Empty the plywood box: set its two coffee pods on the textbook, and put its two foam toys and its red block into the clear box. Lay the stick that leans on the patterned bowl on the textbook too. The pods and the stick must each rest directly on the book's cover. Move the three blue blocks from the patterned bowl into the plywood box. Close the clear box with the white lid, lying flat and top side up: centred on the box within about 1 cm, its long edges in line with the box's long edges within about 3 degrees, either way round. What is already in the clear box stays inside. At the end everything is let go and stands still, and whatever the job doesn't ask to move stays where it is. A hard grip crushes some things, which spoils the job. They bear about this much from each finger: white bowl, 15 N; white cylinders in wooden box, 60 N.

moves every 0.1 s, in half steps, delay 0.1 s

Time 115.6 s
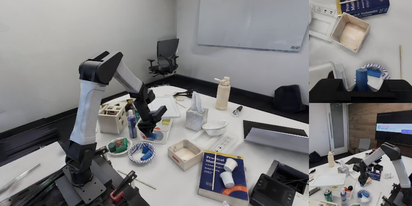C526 R492633426538592488451509413026

R568488492499494506490
R569496485497494507490
R567498483497494507490
R566496488499494506490
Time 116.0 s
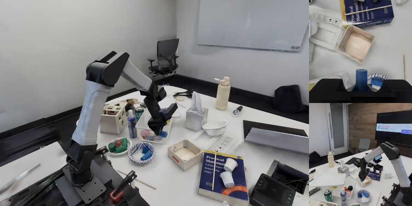C526 R505631425538592488451509413026

R572496490500494504490
R575500490500494504490
R569504489500494504490
R570512486499494506490
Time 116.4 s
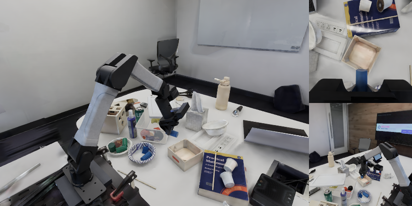C526 R519630424539591489451510414026

R571516488499494506490
R567520490500494504490
R540514491502494506490
R523522492502494506490
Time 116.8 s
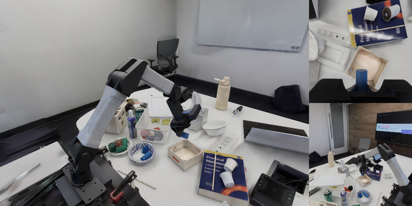C526 R530632423539591489451511414026

R518528498502494506490
R519534500500496504490
R518534498
R514522496
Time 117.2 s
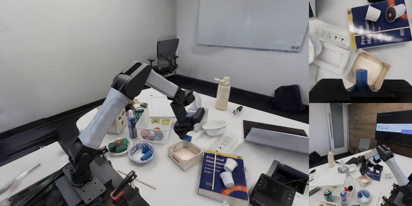C526 R534637422538592488452509413026

R511516498
R507512500
R506516501502496503490
R502520499
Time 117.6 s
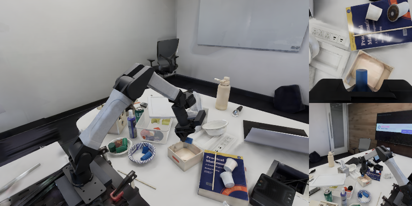C526 R536640422538592488452509413026

R502522499
R502520499
R502514499
R501508497
